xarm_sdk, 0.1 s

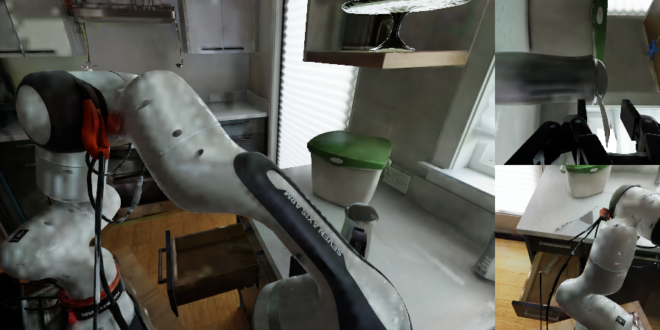R 449 -438 163, 94 34 -1, 1 0 100, 40. Camera 2 -576 546, 61 66 -44, 73 -68 -1
arm.set_servo_cartesian([449.2, -437.8, 162.8, 90.6, -0.1, 110.1])
arm.set_gripper_position(383)

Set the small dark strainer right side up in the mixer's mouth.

arm.set_servo_cartesian([450.1, -439.4, 162.6, 90.6, 0.0, 110.3])
